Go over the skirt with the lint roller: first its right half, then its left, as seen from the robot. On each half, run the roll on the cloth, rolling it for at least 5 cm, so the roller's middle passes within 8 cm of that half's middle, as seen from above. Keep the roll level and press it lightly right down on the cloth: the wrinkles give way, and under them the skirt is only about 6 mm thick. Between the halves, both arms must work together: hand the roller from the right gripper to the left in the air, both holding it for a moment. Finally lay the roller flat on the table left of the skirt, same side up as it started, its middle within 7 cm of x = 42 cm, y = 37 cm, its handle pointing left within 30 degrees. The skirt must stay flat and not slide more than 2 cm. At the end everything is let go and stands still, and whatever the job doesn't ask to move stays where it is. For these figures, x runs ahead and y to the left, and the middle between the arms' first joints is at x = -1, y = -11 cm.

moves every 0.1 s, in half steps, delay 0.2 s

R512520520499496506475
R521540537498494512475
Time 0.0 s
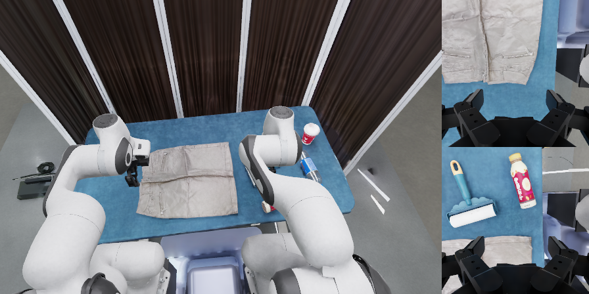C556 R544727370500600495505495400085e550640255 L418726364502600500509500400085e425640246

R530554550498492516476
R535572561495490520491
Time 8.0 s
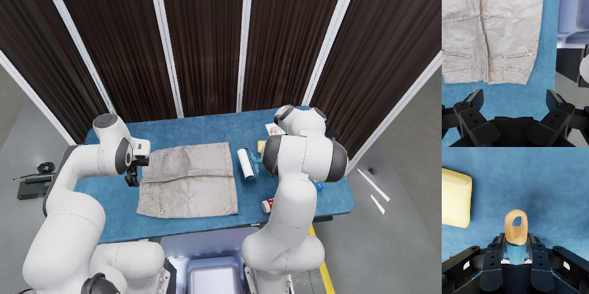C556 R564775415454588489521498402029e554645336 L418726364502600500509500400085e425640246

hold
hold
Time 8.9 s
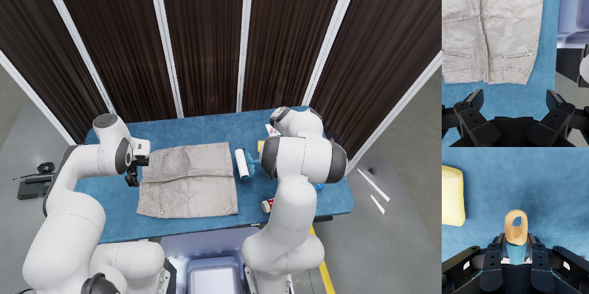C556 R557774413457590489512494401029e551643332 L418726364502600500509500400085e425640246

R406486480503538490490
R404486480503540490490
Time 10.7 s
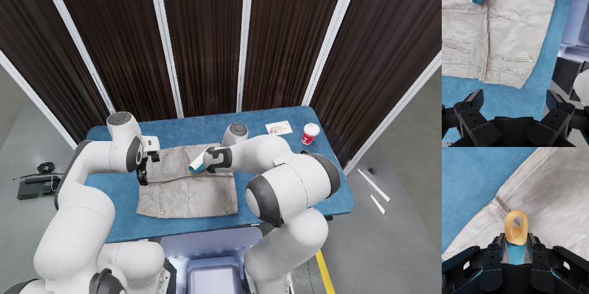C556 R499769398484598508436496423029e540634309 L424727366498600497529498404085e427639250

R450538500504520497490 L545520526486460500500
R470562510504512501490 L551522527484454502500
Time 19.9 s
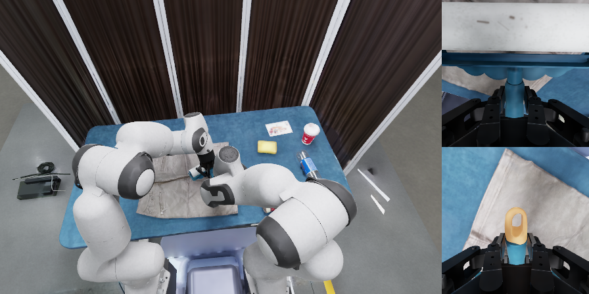C556 R498767375491599514416500446029e543632289 L491771386525589462583501556026e431643325

R505484495500500500540
R510466487500500500540
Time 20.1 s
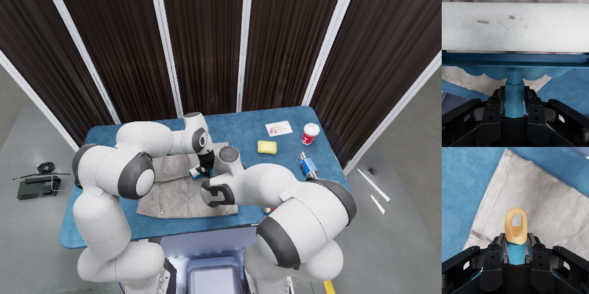C556 R498767375491599514416500446034e543632289 L491771386525589462583501556026e431643325

R517440476500500500534
R526416467500498500521
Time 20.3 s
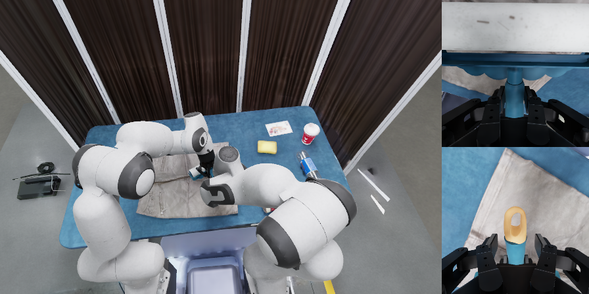C556 R498767375491599514416500446057e544632288 L491771386525589462583501556026e431643325

R531406464502498500509
R547404466502484500500 L480500501498510500490
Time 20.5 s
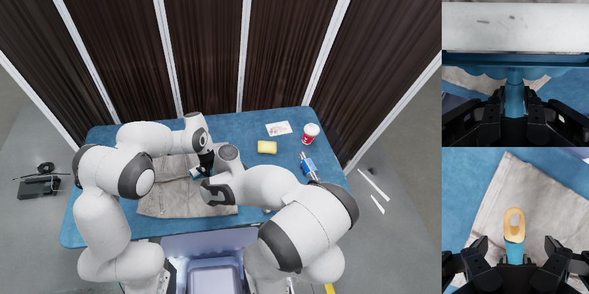C556 R498764374492599513416500446080e545632285 L491770386525589462583501556026e431643324

R562412470502472498500 L463502505498520500490
R560438475502472498500 L461502509498522500490
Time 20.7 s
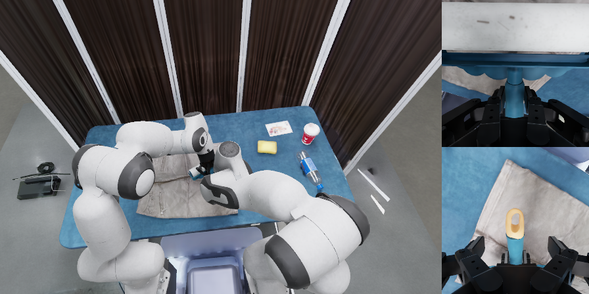C556 R500756372492599512417500445084e549633275 L491770386525589462583501556026e431643324

R567452482500464498500 L437506518498534502490
R572464485499458496500 L418510526498546502490
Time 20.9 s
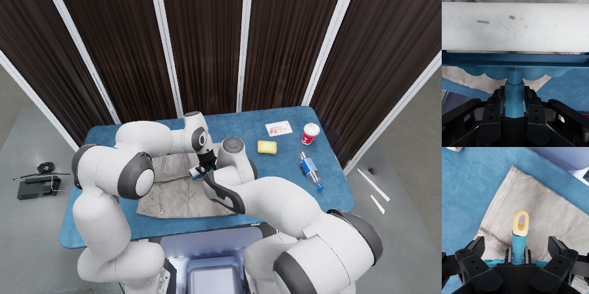C556 R503751371491599511420500440084e552634270 L490770385524588460585501553026e430643324

R580466486497450494500 L405514530498554502490
R584464491497446494500 L401518536496558501490
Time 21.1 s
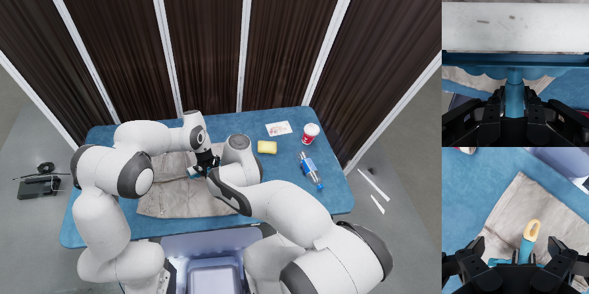C556 R508746371491599510427500432084e555636265 L485769386520588457589502545026e429643325

R582458492497446494500 L401524536494560501490
R581454494497444494500 L403528536492560499490
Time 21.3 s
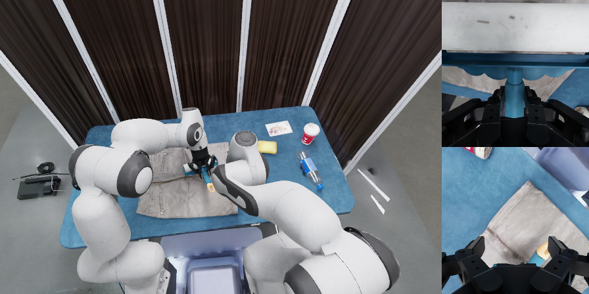C556 R512745370492599507434500425084e557637263 L479768387515588455593502536026e429643325

R581452496497444494500 L404530538492560499490
R581452496497444494500 L404530538492562499490
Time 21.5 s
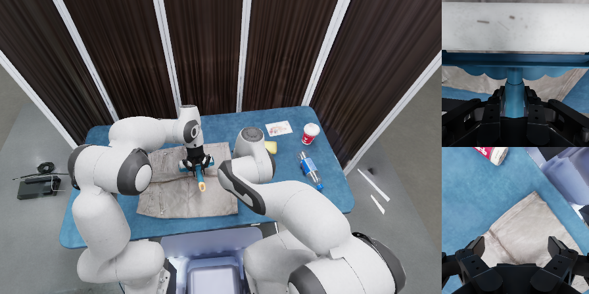C556 R518742370492600505445500417084e559638261 L472767388508588453597503522026e428644326

R581452496497446494500 L402530538492562501490
R581454494495446493500 L402528538492562501490
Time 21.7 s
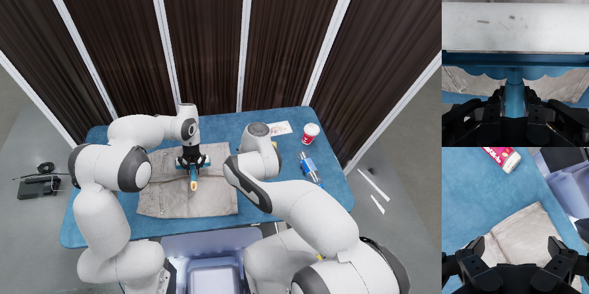C556 R523739370493600502457499410084e561639260 L465768390502587451600503509026e427645328

R581454494495444493500 L402526538492562501490
R579456494495444493500 L402526538492560501490
